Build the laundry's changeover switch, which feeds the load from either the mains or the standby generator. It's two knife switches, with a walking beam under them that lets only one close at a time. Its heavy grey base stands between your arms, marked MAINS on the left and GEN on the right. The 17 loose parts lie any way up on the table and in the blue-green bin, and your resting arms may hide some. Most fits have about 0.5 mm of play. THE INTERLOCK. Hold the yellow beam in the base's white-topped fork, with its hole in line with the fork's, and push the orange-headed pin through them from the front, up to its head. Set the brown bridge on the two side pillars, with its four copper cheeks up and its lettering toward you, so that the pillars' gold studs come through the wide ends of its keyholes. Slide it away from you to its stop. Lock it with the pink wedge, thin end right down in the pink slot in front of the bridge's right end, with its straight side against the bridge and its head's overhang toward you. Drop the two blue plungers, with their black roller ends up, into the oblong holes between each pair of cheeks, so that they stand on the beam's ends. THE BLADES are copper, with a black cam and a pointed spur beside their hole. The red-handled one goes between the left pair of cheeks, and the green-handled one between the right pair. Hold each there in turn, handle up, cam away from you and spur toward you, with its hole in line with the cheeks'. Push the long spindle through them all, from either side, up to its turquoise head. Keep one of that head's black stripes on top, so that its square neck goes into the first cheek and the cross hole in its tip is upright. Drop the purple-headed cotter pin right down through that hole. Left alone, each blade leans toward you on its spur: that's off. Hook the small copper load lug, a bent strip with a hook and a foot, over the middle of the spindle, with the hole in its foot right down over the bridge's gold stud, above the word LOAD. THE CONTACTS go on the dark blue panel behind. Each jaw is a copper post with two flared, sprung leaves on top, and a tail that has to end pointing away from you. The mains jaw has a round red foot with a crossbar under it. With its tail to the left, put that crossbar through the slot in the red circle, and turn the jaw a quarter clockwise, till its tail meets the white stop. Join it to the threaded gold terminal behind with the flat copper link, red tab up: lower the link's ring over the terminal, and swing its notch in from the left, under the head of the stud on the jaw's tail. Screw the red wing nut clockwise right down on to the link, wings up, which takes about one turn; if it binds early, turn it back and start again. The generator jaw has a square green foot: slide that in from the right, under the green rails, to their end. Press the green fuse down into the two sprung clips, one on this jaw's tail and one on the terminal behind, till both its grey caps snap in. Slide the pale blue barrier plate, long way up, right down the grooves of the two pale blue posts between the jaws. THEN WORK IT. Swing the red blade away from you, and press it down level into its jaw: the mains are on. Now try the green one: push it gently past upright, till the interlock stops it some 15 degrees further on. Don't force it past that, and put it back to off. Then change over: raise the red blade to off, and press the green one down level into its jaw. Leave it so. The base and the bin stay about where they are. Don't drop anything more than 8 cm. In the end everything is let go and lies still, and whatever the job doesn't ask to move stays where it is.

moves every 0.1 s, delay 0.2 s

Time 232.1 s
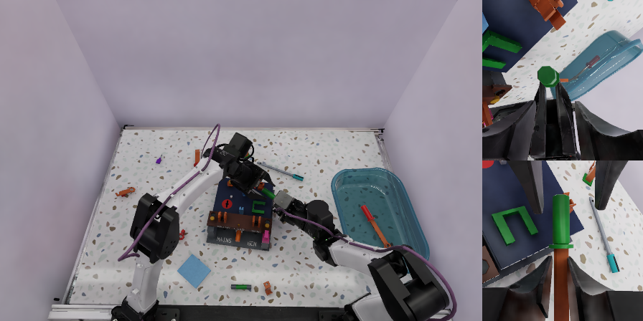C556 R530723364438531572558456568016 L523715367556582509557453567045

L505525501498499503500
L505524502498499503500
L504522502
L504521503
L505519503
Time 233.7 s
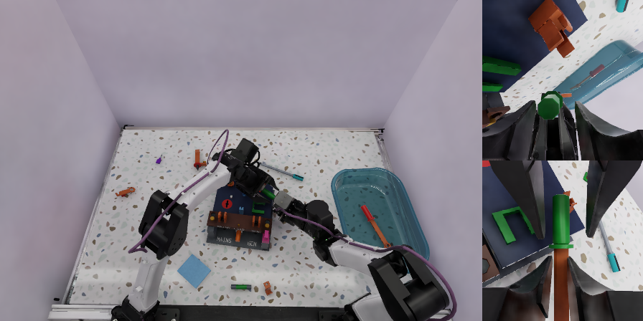C556 R530724363438531572558456569016 L526723368554584508558456568045

L499502498
hold
hold
hold
hold
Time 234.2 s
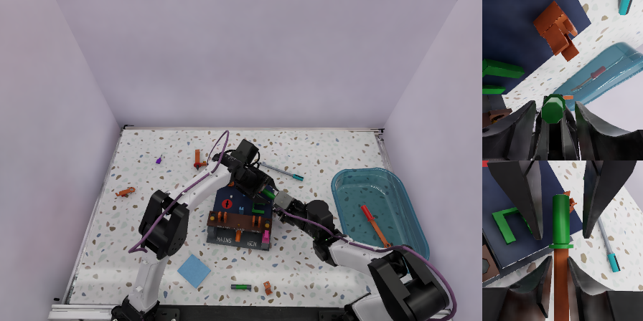C556 R530724363438531572558456569016 L526724367554584508558456569045

L500499500500500499460
L500499500500500499460
L500499500500500499466
L500498500501500499483
L500498500501500499483
L500497500501500500483
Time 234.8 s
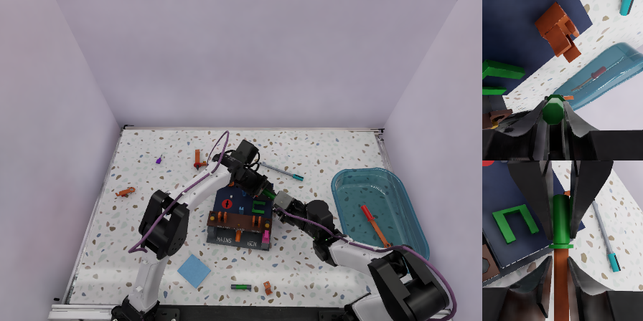C556 R530724363438532572558456569016 L526724367554584508558457569018

R500498501 L499496501
R499497501 L499495501
R499497501 L499495501
R500497501 L499495501
R500497501 L500496501
R500497501 L499496501
R500497501 L500495501
R500497501 L500495500
R500497501 L500495500
R500497501 L500496500
R500497501 L500496501
R500498501 L500496500
R500498501 L500496500
L500497500
hold
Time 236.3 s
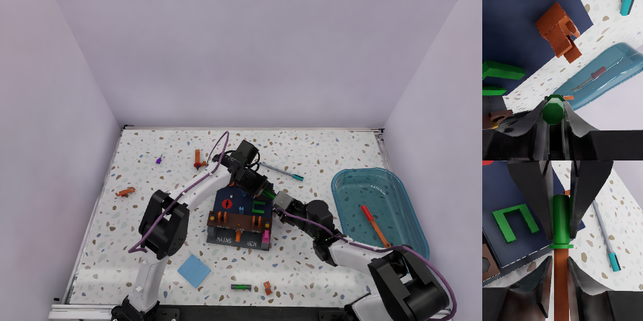C556 R530724363438531572558456569016 L526724367554584508558456569018

hold
hold
R500501500499500500517
R500501500499500500517
R500501500499500500516
R501502499
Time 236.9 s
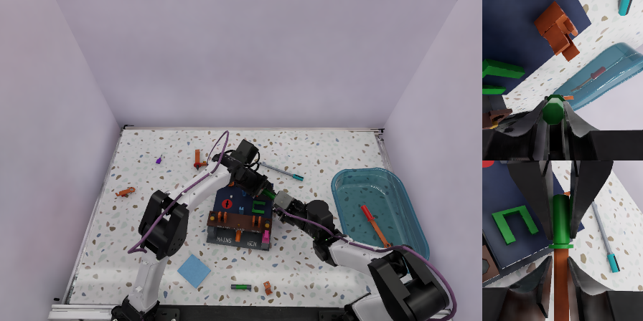C556 R530723364438530572558456568030 L525724367553584508558457569018

R501504498 L502499500
R501504498 L502499500
R501504498 L502499500
R505502494 L502499500
R508500490 L502499500
R511499487 L502499500
R509505487497500499500
R510514486495500498500
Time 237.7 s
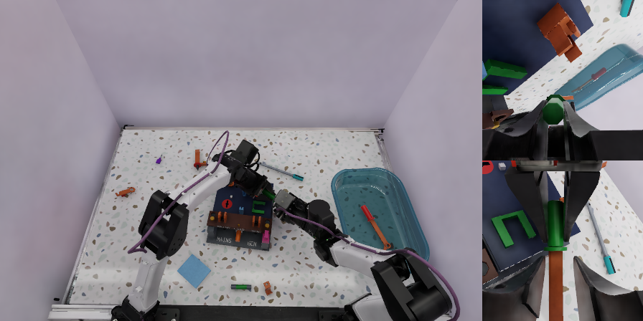C556 R530719363437527573559454567032 L525724367553584508558457569018

R511521485493500497500
R512522484493500496500
R512518484494499497500
R511516484495499497500
R510518485494499497500
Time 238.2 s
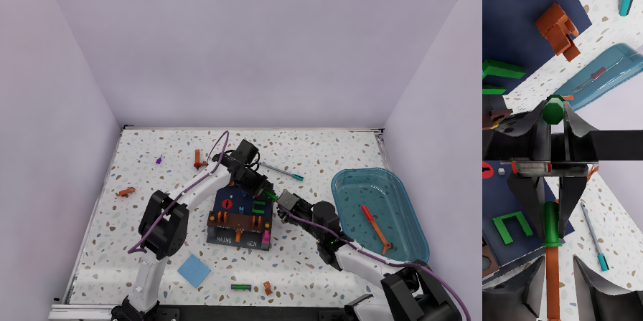C556 R532716361438526574559454566032 L526724367553584509558456569018

R507520487494499497500
R505521489494498497500
R505523490494498497500
R505523490494499497500
R504522490494499497500
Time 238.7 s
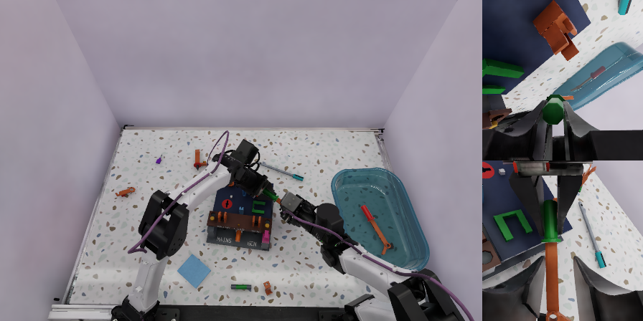C556 R534715360438526574560454566032 L526724367554584508558456569018

R503519492495499497500
R501511495497499498500
R500506498
R500504499
R500503500
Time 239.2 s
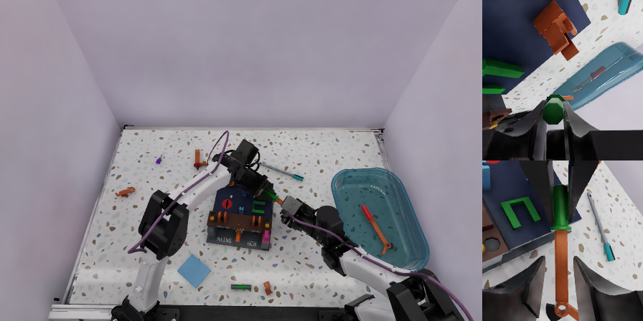C556 R535720357438530572558456568032 L526724367554584508558456569018

R501502500
hold
hold
hold
hold
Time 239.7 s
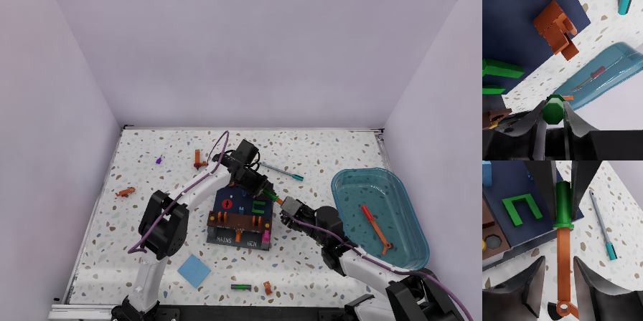C556 R535721357438531572558456569032 L526724367554584508558456569018

R500498502499500500500
R499496503499499499500
R499491505498499498510
R497483509498498498510
R497472516496497497508
R497465521495496496500
R499461525493494495500
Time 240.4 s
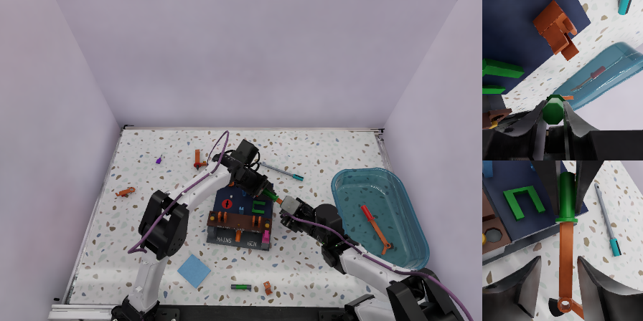C556 R535721358438537569556458572041 L526724367554584508558456569018

R501463525490492494500
R502475519489492494500
R506493521485492493500
R510506522483492494500
R513511530482492494500
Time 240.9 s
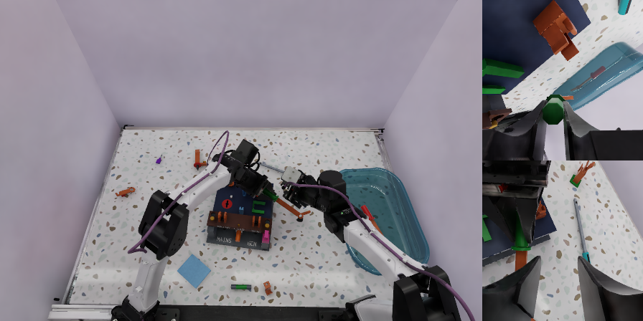C556 R537706371437544564550460577041 L526724367554584508558456569018

R510507520487493497500
R510508516488493499500
R511510515488492501500
R514511525487492501500
R512509521489494501500
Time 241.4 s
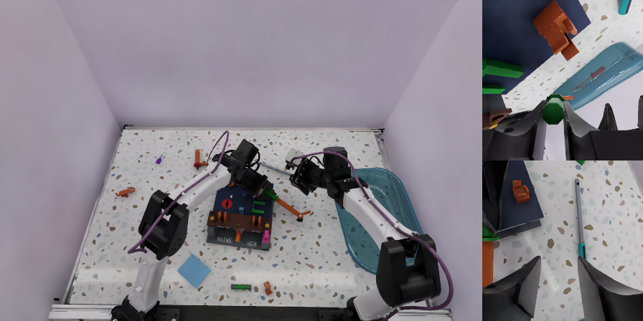C556 R543712381437558551544473585041 L526724367554584508558456569018

R513511516489495502500 L499498499500501500490
R513511513489494504500 L499496499501502499490
R517512520489495506500 L499494498502503499490
R514510515491496505500 L499494498502504499490
R515515511492497504500 L499489497504506499490
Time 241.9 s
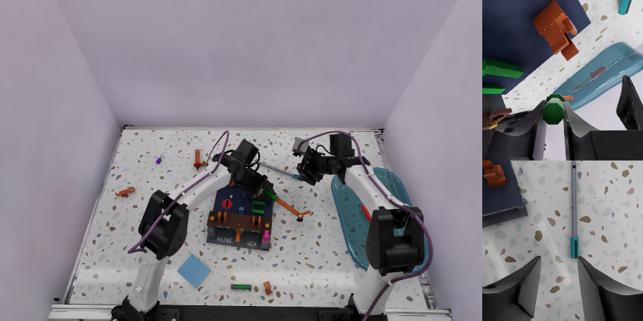C556 R551719392435564541542485590041 L526724367554584508558456569018

R511516510493497504500 L499484495505508499490
R511516517495497505500 L499480494506509498490
R506524514495498504500 L498473491510514498490
R503529507495499504500 L498467490513519498490
R495526501495498503500 L498464488516523498490
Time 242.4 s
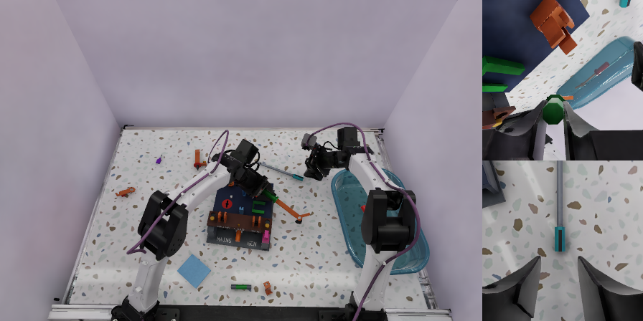C556 R560730399434566536543494590041 L525722366555583508562453563018

R490522500497498503500 L499463487517525497490
R490513500498498503500 L497466486518526498490
R490505500500498503500 L496467485518527498490
R490500499500498503500 L495468486519527498490
R490499499500498503500 L495468486519527498490
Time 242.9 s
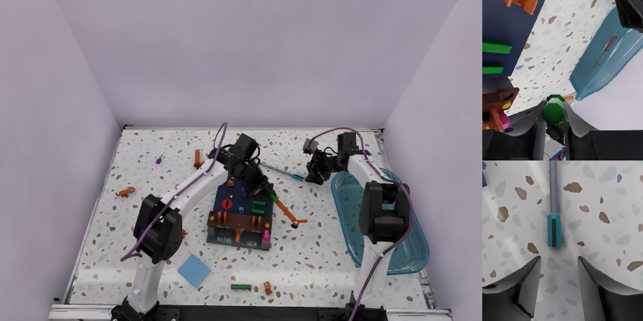C556 R561739399434568533544499590041 L525712362559581507574443535018

R490499498499498503500 L494468486519527498490
R490499498499498503500 L494467486519527498490
R490499498499498503500 L494468486519527497490
R492500498499498502500 L493469486519526497490
R494500498 L492469486519526497490
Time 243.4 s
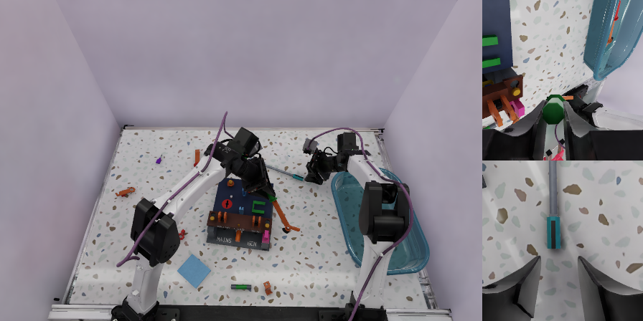C556 R560739399433566533543499590041 L524703358562578506578438500018

R497500499 L492469486520526497490
L492469486520526497490
L492469486521526497490
L492470486521526497490
L492470487521526496490
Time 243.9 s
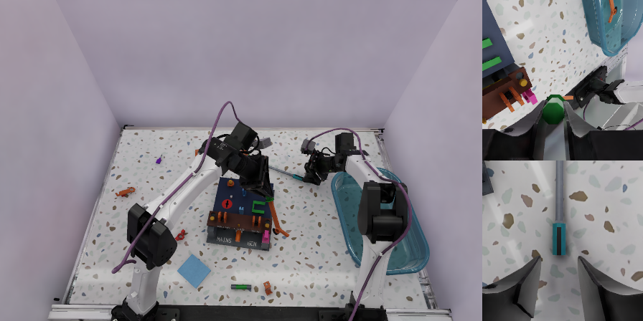C556 R559739399431566531542500591041 L521695354565576504572439466018

L492471487521525496490
L492471488520525496490
L492471488521525496490
L493471488521525496490
L492474487521525496490
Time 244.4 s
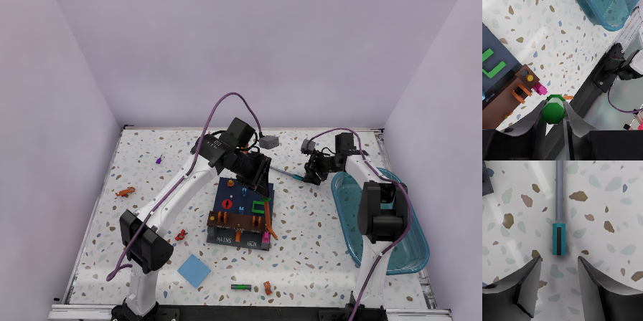C556 R559739399431566531542500591041 L519686351569572502556449435018

L492474487521525496490
L493475488522524495490
R501499501 L494476488522524495490
R501499501 L494478488522524495490
R501499502 L494480488522524495490
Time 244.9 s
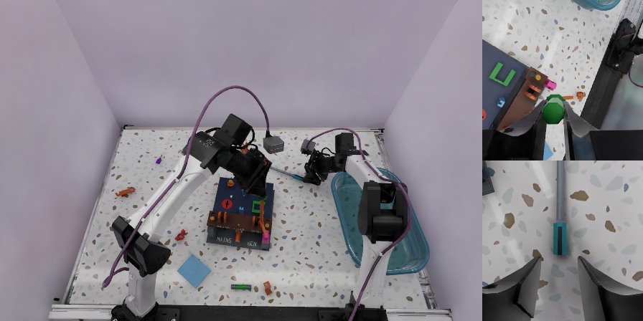C556 R559739398431566531542501591041 L516679347572569501534466412018

R501499502 L495484490522524495490
R501499502 L496487491522523495490
L497492490521523496490
L499495491521523496490
L502499495521522495490
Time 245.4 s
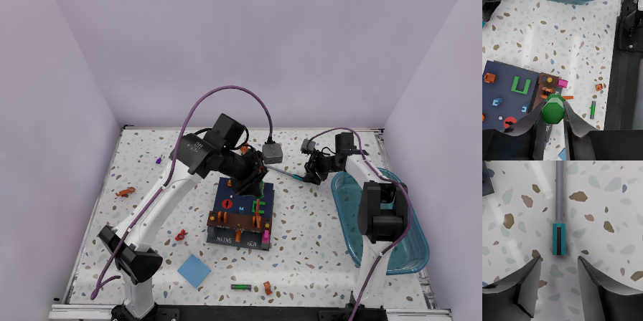C556 R559739399431566531542500591041 L514673344575566499509488401018

L503503498521520495490
L505510501516515495490
L506513503511510496490
L507513504507507497490
L507511505504505497490
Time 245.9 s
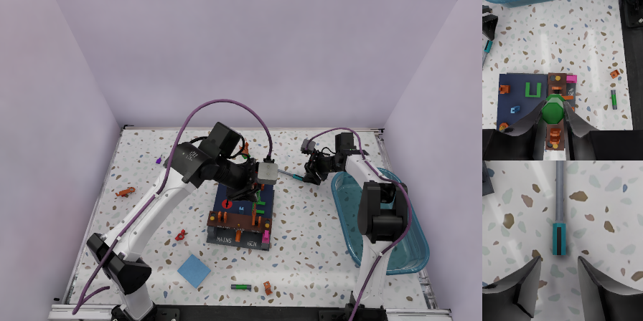C556 R559739399431566531542501591041 L512676341576565496489506401018

L507509504503504497490
L506507502502503497490
L505506501501502498490
L504505501501502498490
L504505501
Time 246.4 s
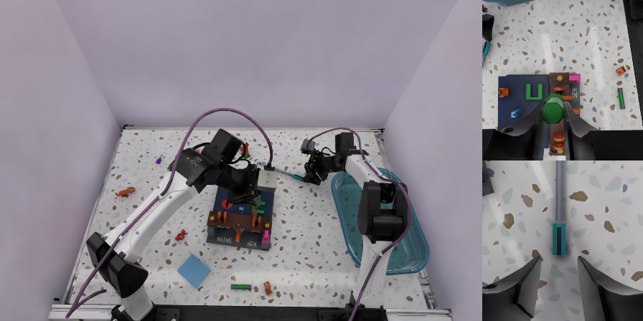C556 R559739399431566531542501591041 L513681341576565495487507401018

L503505501
L503502501
L504499501501502498490
L504498501501502498490
L503498501
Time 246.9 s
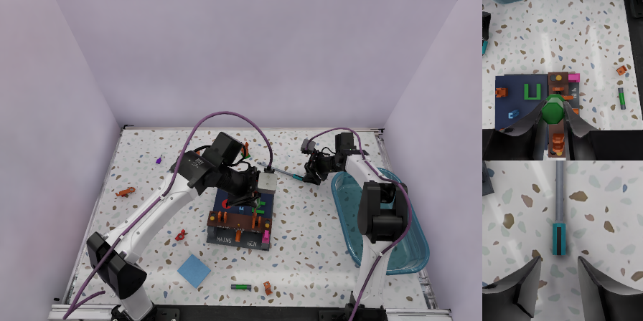C556 R559739399431566531542501591041 L513683341576565495487507401018

L503498501
L503498501
L503498501
L502499501
L501499501
L501500502
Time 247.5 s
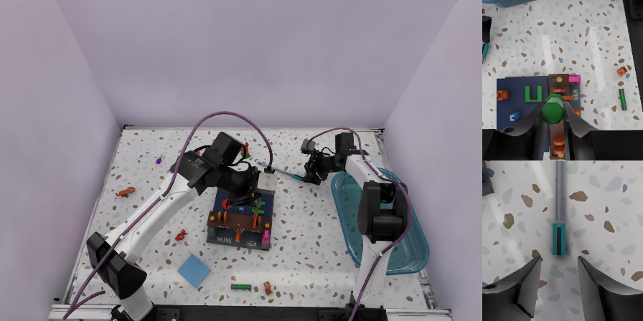C556 R559739399431566531542501591041 L513683341577564494485508401018

hold
hold
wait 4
L500502501
L500502500
L500503500
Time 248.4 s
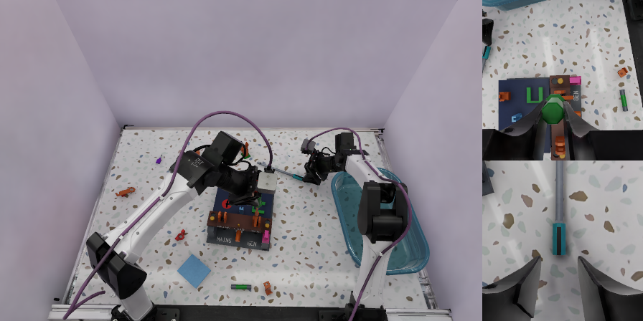C556 R559739399432566531542500591041 L514682341577564494485509402018

L501503500
L500503501
L500502501
L500502501
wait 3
L500502499
L500504498
L500507498
L500510497
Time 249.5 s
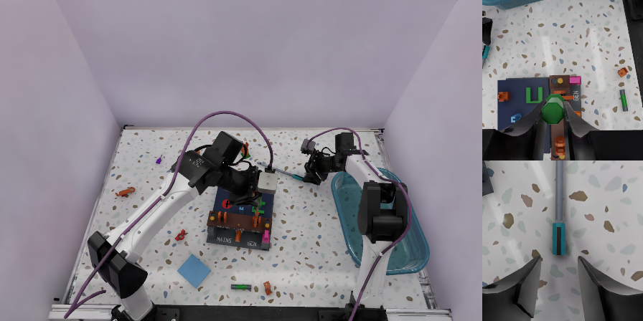C556 R559739399432566531542500591041 L514682342577564494485509401018

L499510496
L499506496
L498501496
L498501496
L498501495
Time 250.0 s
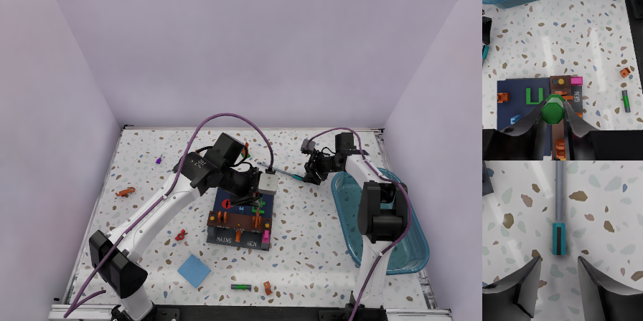C556 R559739399432566531542500591041 L514685342577564494485509401018

L498502495
L498501495
L498499496
L498496497
L498496499
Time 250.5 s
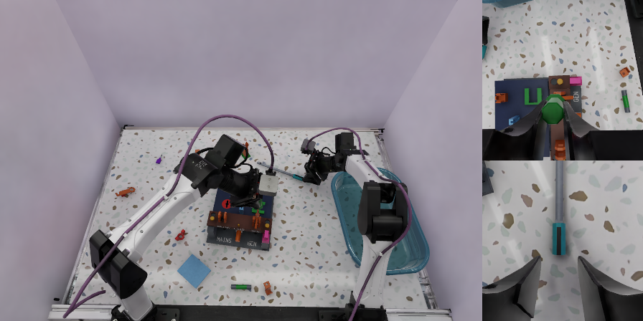C556 R559739399432566531542500591041 L514686341577564493485508402018

L498497500
hold
hold
hold
hold
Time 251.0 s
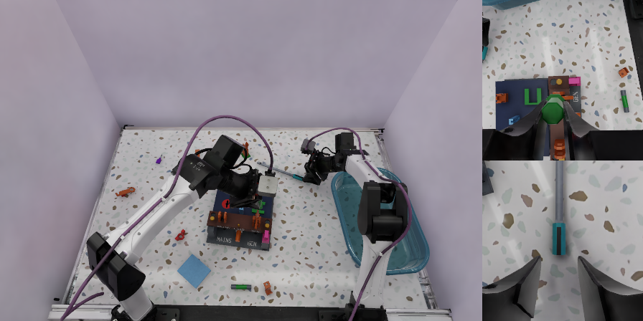C556 R559739399432566531542500591041 L514685341577564494485509402018

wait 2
L499501500499500500490
L499502500
L499502500
L499503499
L499504499
L499504499
L500503500
L500502500
L500502500
L500503500
L500503500
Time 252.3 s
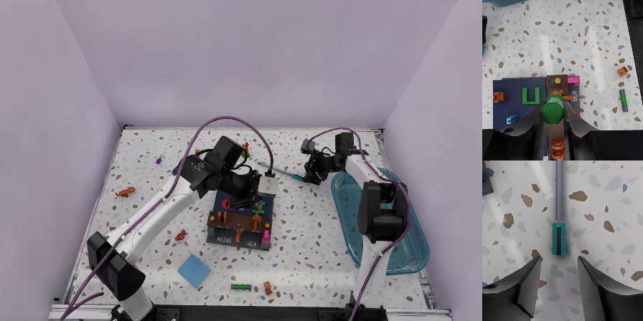C556 R559739399432566531542500591041 L514686341577564493485508401018

L500504500
L500505500
L500505500
L500506500
L500505501
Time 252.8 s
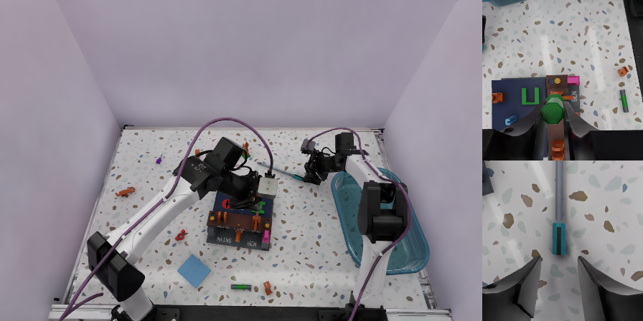C556 R559739399432566531542500591041 L514687340576564493485507401018

L501504501
L501504501
L501504501
L501504501
L501502501
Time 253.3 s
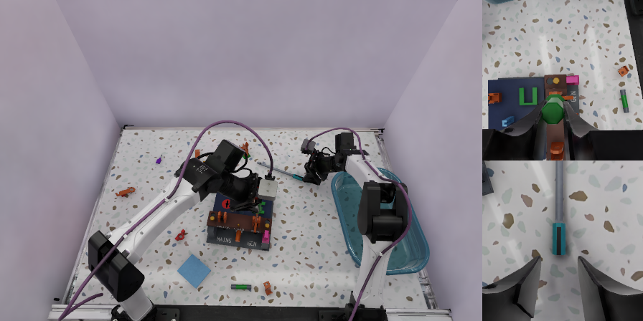C556 R559739399432566531542500591041 L514690340576564492485507401018

hold
L501498501
L501498501
L501498501
L500498501
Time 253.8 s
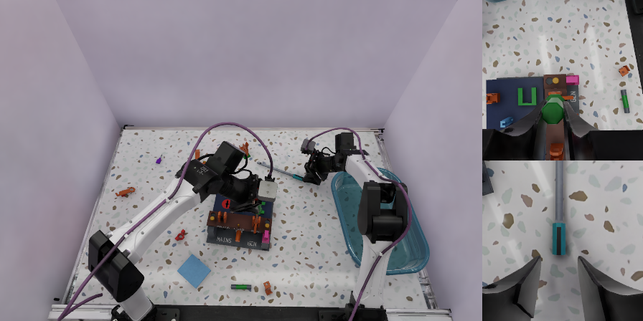C556 R559739399432566531542500591041 L514691340576564492485507401018

L501498501
hold
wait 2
R493504503501500503500
R487509505502501506500
R482512506502501508500
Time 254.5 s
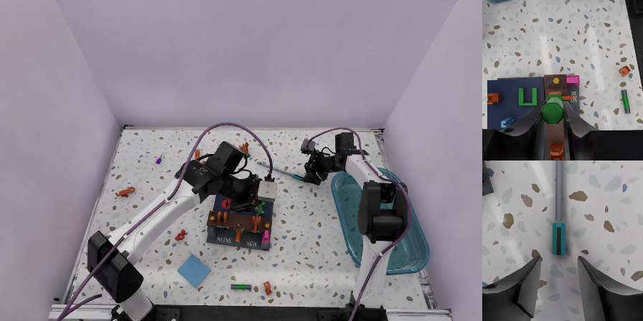C556 R559739399432566532542500591041 L514691340577564493485507401018

R479514502501500509500
R478515498499499508500
R478513497499498506500
R480512496498498505500
R482512495498498504500
